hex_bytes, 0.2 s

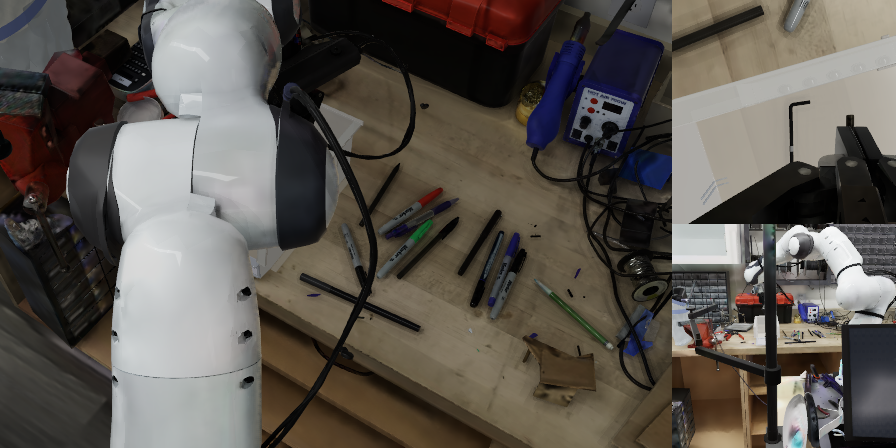R -59 946 875, 15 96 -21, -76 -2 -65, 4. Camera 1072, 0 79 62, 100 0 0

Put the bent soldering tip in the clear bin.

7A17FB97F7FD7F8813FFE
